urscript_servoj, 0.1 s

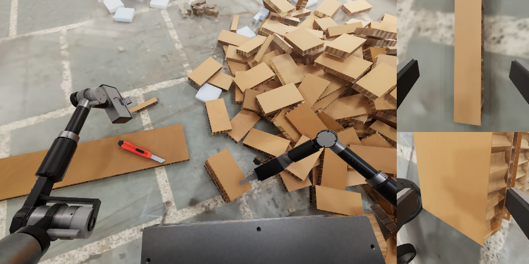R joints 122 -73 -136 -68 80 77 -1, 330 -61 121, -26 67 -70, 32 -62 -71, 61. L joints -117 -85 98 -51 -24 52 69, 699 419 66, 43 -24 -87, -84 -45 -29, 62. Camera 230 137 822, 40 -4 -92, -5 -100 2
servoj([2.1321, -1.2801, -2.3789, -1.1859, 1.3958, 1.3413, -0.0256]) # right
rq_move(65) # right
servoj([-2.0401, -1.4851, 1.7142, -0.8969, -0.4152, 0.9084, 1.2015]) # left
rq_move(63) # left

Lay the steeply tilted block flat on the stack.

servoj([2.1359, -1.2674, -2.3715, -1.2005, 1.3978, 1.3532, -0.0155]) # right
rq_move(67) # right
rq_move(67) # left
